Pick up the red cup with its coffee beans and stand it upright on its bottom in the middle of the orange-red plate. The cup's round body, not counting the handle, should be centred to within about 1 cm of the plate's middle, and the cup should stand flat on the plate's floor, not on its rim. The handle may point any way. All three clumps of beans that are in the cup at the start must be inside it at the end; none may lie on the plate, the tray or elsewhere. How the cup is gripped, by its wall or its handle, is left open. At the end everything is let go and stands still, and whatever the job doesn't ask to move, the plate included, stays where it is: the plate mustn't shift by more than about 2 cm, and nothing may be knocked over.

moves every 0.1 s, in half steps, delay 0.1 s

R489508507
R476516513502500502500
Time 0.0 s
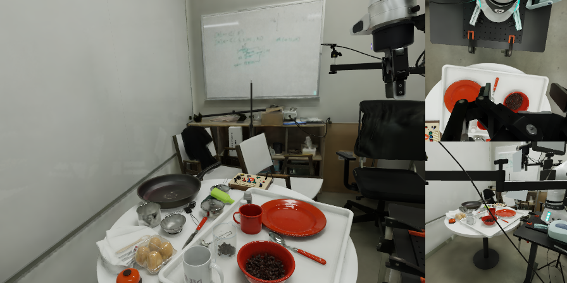C515 R604524394510599486457492410089e701464346

R454532527
R437546537504500502500
R433552540504500502500
R428556543504500500493
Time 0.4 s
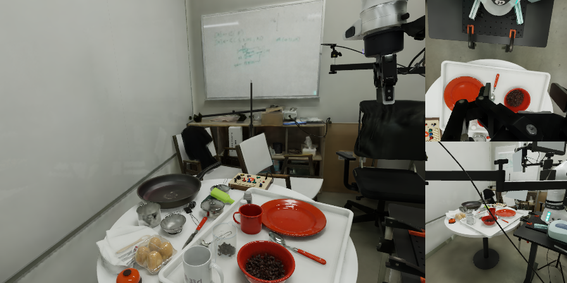C515 R597529398508599487456492410089e696461348

R426556545504498500493
R424556547506498501495
R439542537
R439540539504498500494
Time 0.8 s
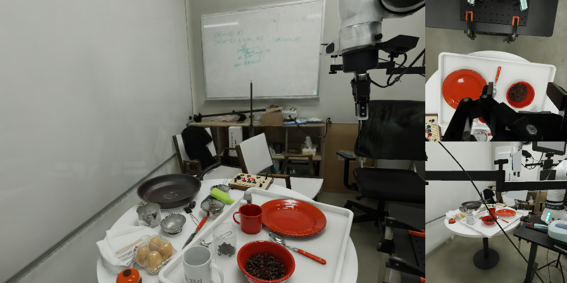C515 R588538403507599488456493411082e688456353

R434540542506498503494
R426542547506498503495
R439532539
R437536541504496500493
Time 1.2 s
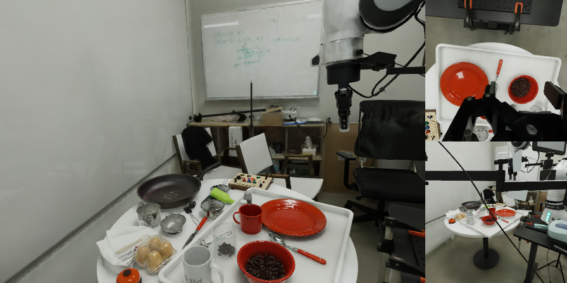C515 R580544408506599489455493411076e679452358

R432540544504496500493
R423546549506496501494
R436538542504496500500
R434542544504496500494
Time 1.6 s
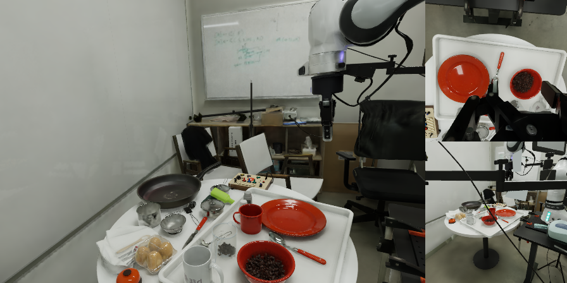C515 R572551412505599490456494411069e670450363

R432544546506496501493
R425550551506496501495
R438538543506496501500
R436544542506498501494
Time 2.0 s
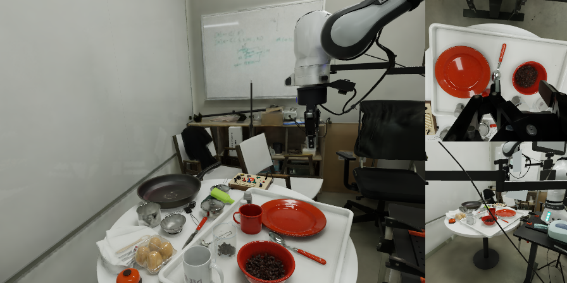C515 R564558417505600491456494411063e659449368

R432546546506498501493
R425552549506498503495
R439542541
R436548542506498501493
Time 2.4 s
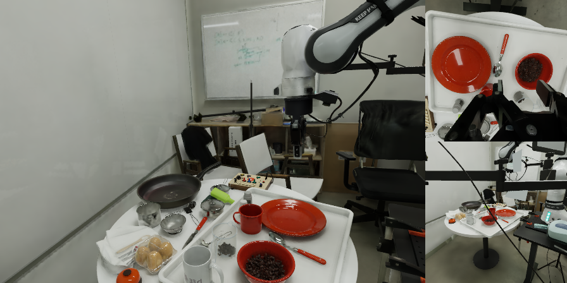C515 R556566422504600493456495410056e650450374

R434552544506498501493
R428556547506498501495
R439546541
R437550541506498501494
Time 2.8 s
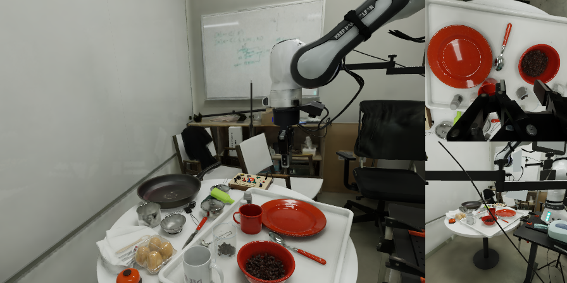C515 R549574426504600494456496410049e640452379

R434554542506498503494
R430562546506498503495
R441550539
R441556539
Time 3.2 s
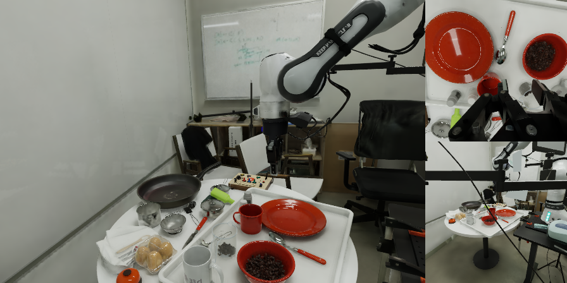C515 R542582430503600495457496410043e631456384

R437560541506500503500
R432566544508500503500
R445552538506500503500
R445558538506500503500
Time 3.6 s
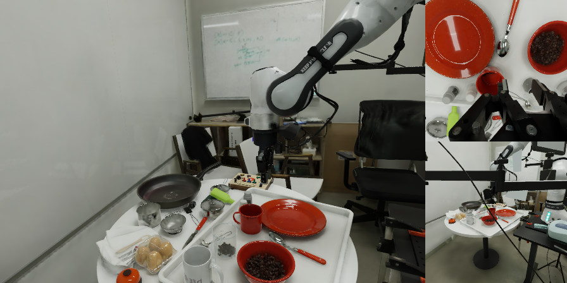C515 R535591434502600496457497410043e622461389

R443562537506500503500
R445560538508500503500
R447562536508500503500
R454558533508502503500
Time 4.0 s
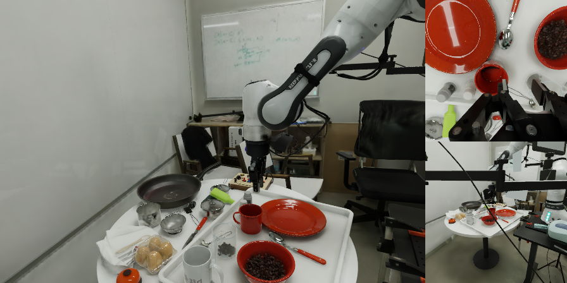C515 R530600438501600497458498410043e615467393

R458550527506502503500
R465536524506502503500
R469528520506502503500
R473522519
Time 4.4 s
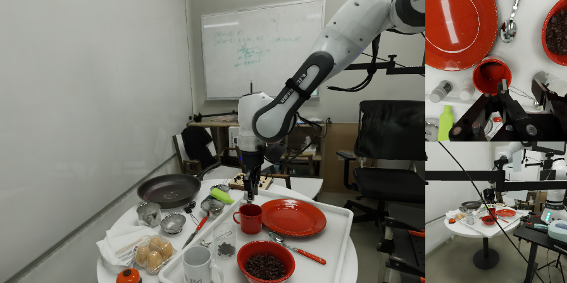C515 R526607440501600498457498410043e610472396

R476518517
R478516517
R480516516
R480516516
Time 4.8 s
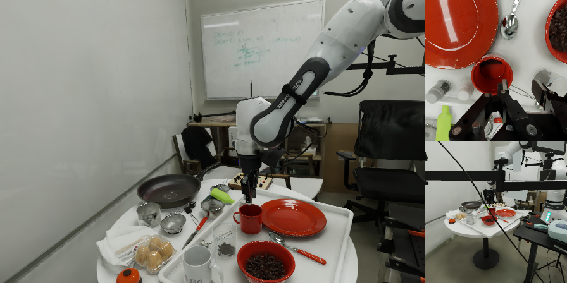C515 R525610440501600498457498410043e608474397

R480516516
R482512516
R484506514
R486502512
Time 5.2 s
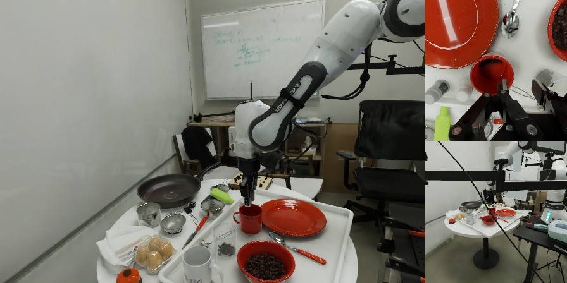C515 R524613441501600498457498410043e607476398

R486498512
R488498513
R488498513
R491498509
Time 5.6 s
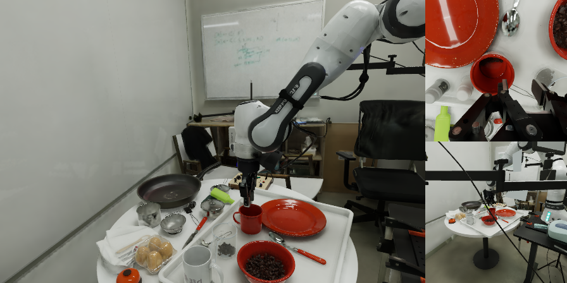C515 R523612442500600499457499410043e606476398

R493500507
R496500503
hold
hold
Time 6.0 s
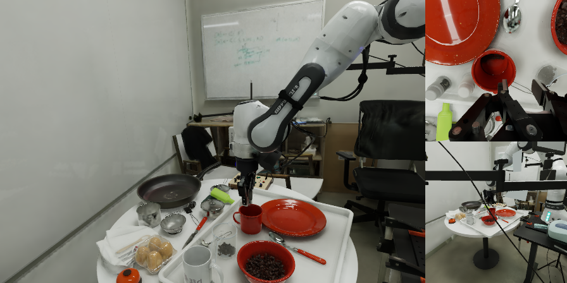C515 R522612443500600500457500410043e606477398

hold
hold
hold
hold
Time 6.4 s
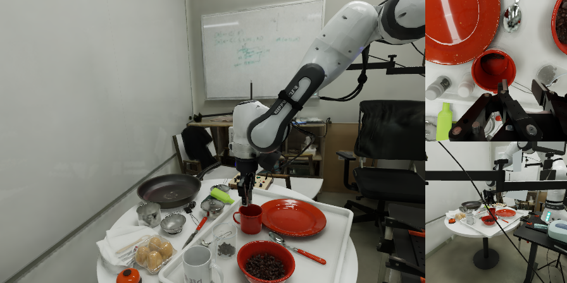C515 R522612443500600500457500410043e605477398

R500510500
R498520498
R496546498
R496570498
R496582500
R496586501
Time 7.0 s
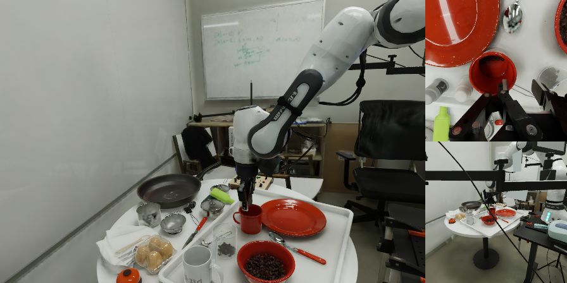C515 R522620442500600500457500410043e603480399

R494570503
R493556505
R493536505
R494526503
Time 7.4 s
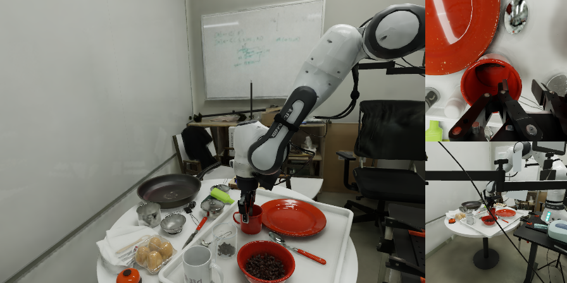C515 R522630442500600500457500410043e599486401

R494516501
R496512501
R496508501
R498506502
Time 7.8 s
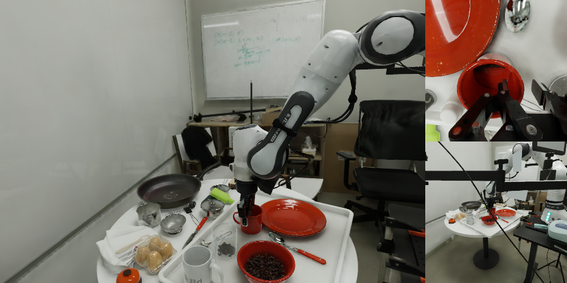C515 R522632442500600500457500410043e598488402

R498504502500500500460
R500504502500500500460
R500502500500500500461
R500502500500500500472
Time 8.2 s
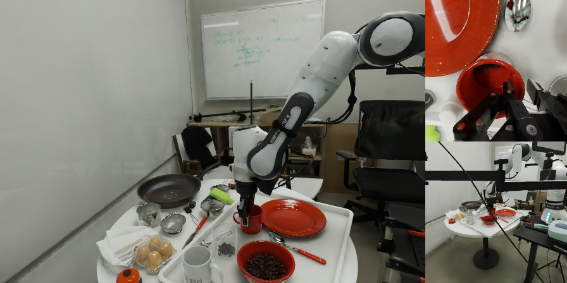C515 R522633442500600500457500410019e598489402

R500502500500500500482
R500500500500500500492
R500502498500500500492
R500502498500500500493
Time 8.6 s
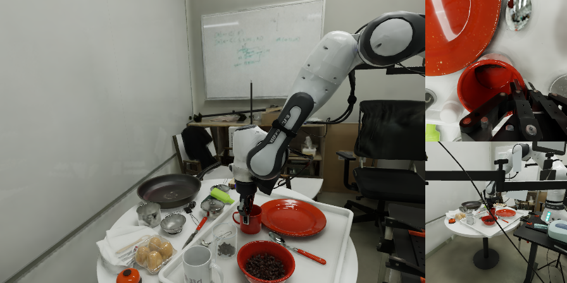C515 R521632442500600500457500410008e598488401

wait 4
R500496498
R500490496
R501472494
R501454494
R507432493
R515412496
R525412495
R535420494
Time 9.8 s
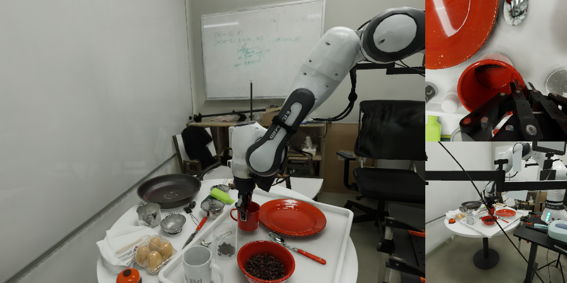C515 R519626443498600501457500410008e599486400

R537440493497500496493
R535458492497500494493
R531470492497500496493
R527474493497500496493
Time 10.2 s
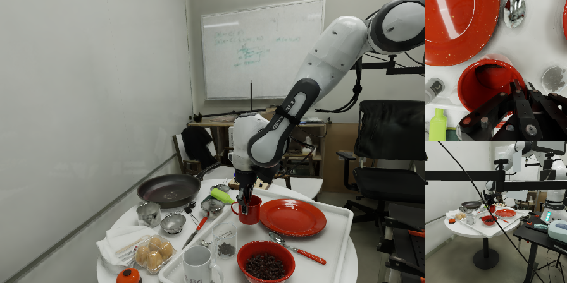C515 R521622442498600502457501410008e602482399

R525474495497500496493
R523474497
R519474496
R514480498
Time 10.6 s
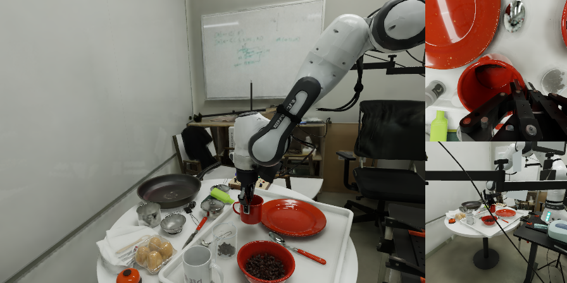C515 R523620442500600501457501410008e603481399

R508488497
R504498499
R500504498
R496506498
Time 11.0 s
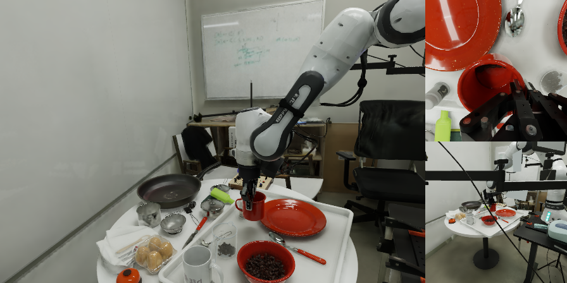C515 R524618442501600500456501410008e604479398

R494506499
R492504499
R494504501
R494504501
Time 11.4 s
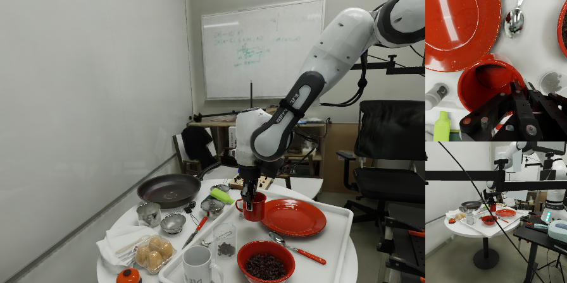C515 R524618441501600500457500410008e604479399

R494504503
R494504503
R494504503
R503502504
R513502508
R538498517
R562494522
R583492526
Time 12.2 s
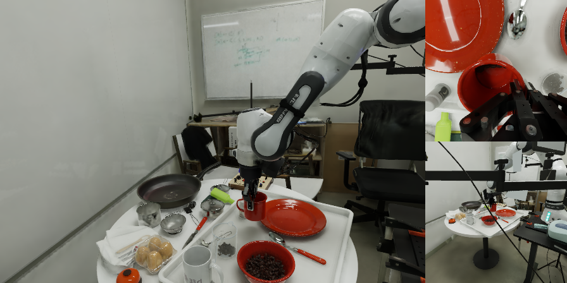C515 R528619444501600499457500410008e606478400

R597486528
R600482524
R600484520
R600490518
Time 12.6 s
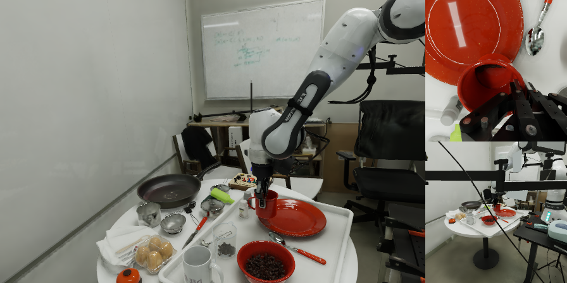C515 R540620450502600499457500410008e610475402

R595494516
R593506516
R587514515
R569512511
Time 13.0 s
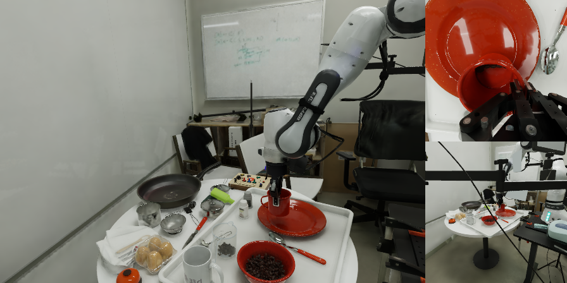C515 R553622453502600499457500410008e614473404

R553518509
R540520505
R532522504
R520516502
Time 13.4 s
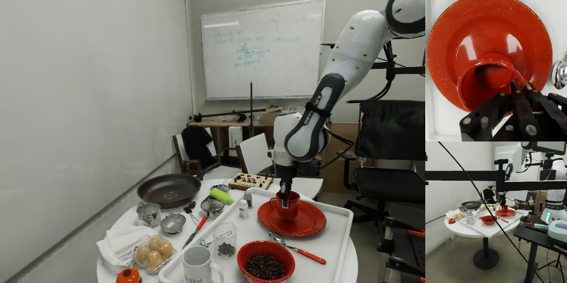C515 R560626454502600499457500409008e616473406

R516520504
R509520505
R509520505
R507516505
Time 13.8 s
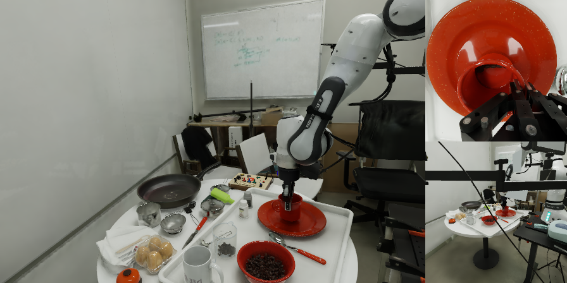C515 R562628454502600499458499409008e616474407

R505516505
R505516505
R503516504
R503516506
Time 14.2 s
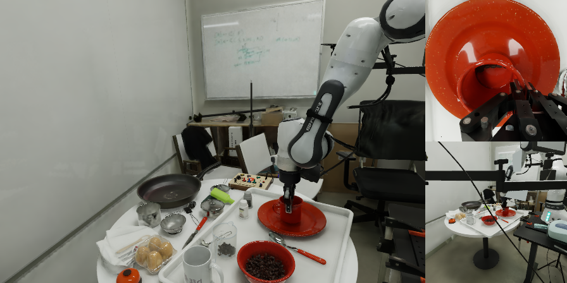C515 R563631454502600499458499409008e615475408

R501512506
R501510506
R501508506
R501508506
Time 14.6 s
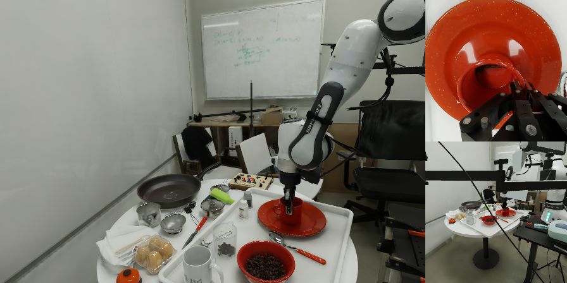C515 R563631454501600499458499409008e614476409

R501508506
R501508506
R501506504
R504506502
R504506499
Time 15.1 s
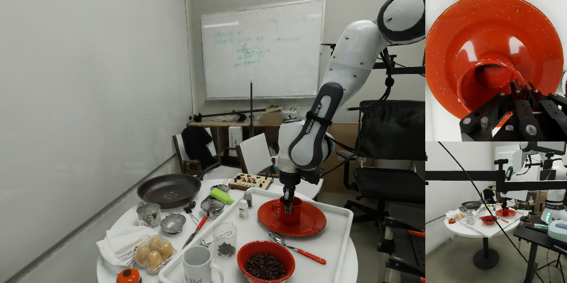C515 R562631455500600500457500410008e614476409

R504506499
R504506497
R504506497
R504506497
R504506497
R504506497
R504506497500500498527
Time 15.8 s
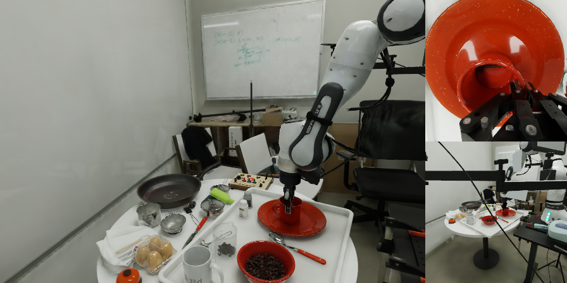C515 R562632455499600500457500410008e614476409

R504506497500500498527
R504506497500500498525
R498498498500500500515
R494490499500500500505
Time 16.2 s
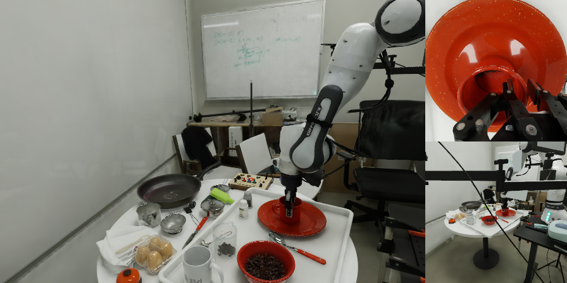C515 R564634455500600500457500410035e613477409

R492486501
R494486501
R496486503
R498488502
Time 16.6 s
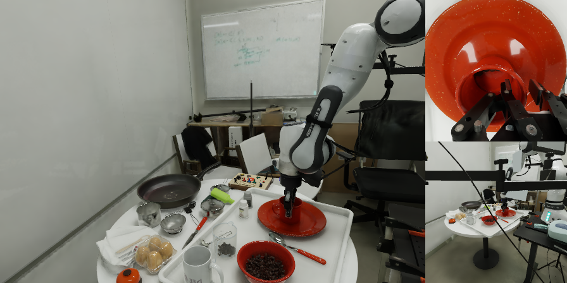C515 R563633455500600500457500410034e613477409

R500492500
R502496498
R504500497
R504492497
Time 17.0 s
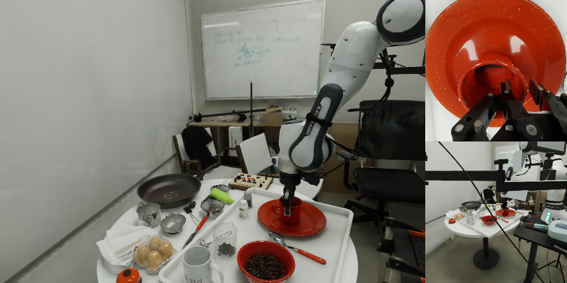C515 R562632455499600501457500410034e614476409

R504484497
R502458498
R502436498
R504406497500500500525
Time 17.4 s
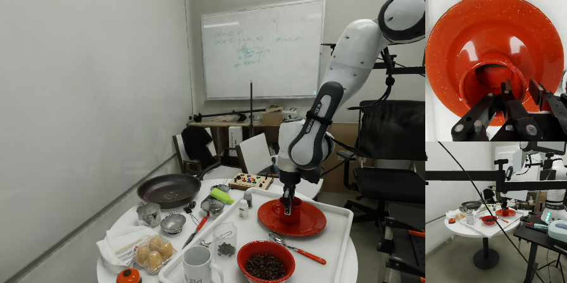C515 R562629456500600500457500410034e616474407

R507382493500500500525
R511380489500500500540
R514384488500500500538
R516412488500500498533
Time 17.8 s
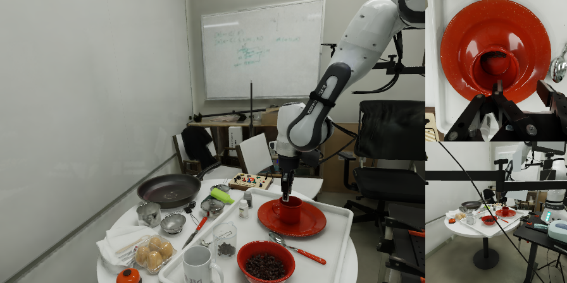C515 R561612457499600500457500410066e622466401

R516440488500500498523
R515470490500500498514
R513492492
R511502493
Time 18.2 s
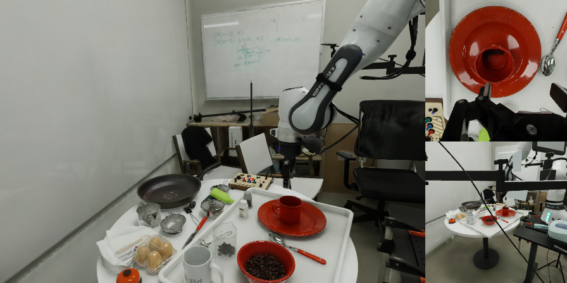C515 R562604456499600500457500410090e627462397

R511506495
R508504497
R506504499
R504502500
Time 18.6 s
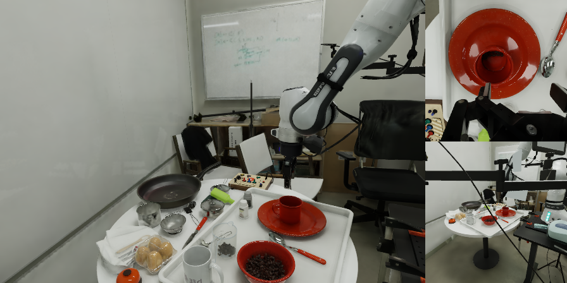C515 R563605455500600500457500410090e627461397

hold
hold
hold
hold
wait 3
